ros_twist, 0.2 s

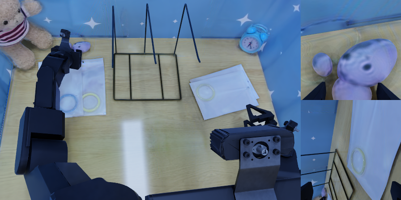R 272 -264 109, 91 13 -40, -37 -23 -90, 79. L 613 328 23, 76 -21 -62, -26 -96 0, 51. Camera 45 158 810, 40 -13 -91, -11 -99 9

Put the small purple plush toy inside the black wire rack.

right_twist: {linear: {x: 0.000, y: 0.000, z: 0.000}, angular: {x: 0.00, y: 0.00, z: 0.00}}
right_gripper: {position: 0.080}
left_twist: {linear: {x: 0.001, y: -0.003, z: -0.001}, angular: {x: -0.01, y: 0.00, z: -0.03}}
left_gripper: {position: 0.042}
